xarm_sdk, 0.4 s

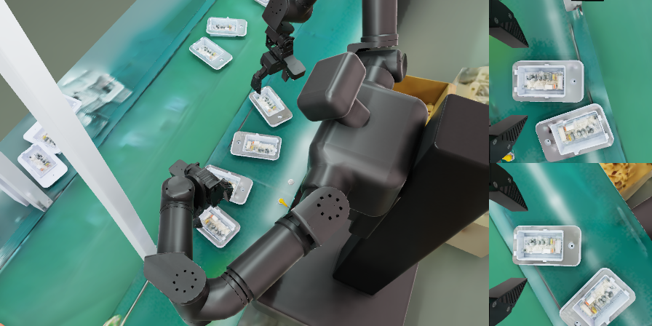R 331 -314 118, 5 -3 -100, 53 85 0, 107. L 287 214 109, -6 1 -100, -28 -96 1, 108. Camera -8 586 1219, 23 -45 -86, -90 -44 -1
right.set_servo_cartesian([331.4, -314.0, 118.4, -180.0, 3.5, 147.8])
right.set_gripper_position(844)
left.set_servo_cartesian([286.8, 214.2, 109.0, 179.7, 3.6, -16.2])
left.set_gripper_position(850)

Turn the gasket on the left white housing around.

right.set_servo_cartesian([331.5, -314.1, 118.4, -180.0, 3.5, 147.7])
right.set_gripper_position(847)
left.set_servo_cartesian([290.2, 213.7, 117.6, 179.8, 2.8, -16.3])
